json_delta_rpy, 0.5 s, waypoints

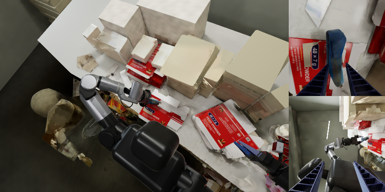R 270 -306 372, 22 97 0, 0 0 -100, 69. L 282 253 78, 17 4 -98, 97 16 18, 40. Camera 117 -117 1176, 14 35 -92, 54 -81 -23

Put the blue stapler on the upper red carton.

{"right": {"rotation": {"roll": 0.1, "pitch": -0.1, "yaw": -0.1}, "grip": 0.67}, "left": {"position": {"x": -2.7, "y": -104.2, "z": -7.8}, "rotation": {"roll": -0.6, "pitch": 1.1, "yaw": -12.9}, "grip": 0.00}}
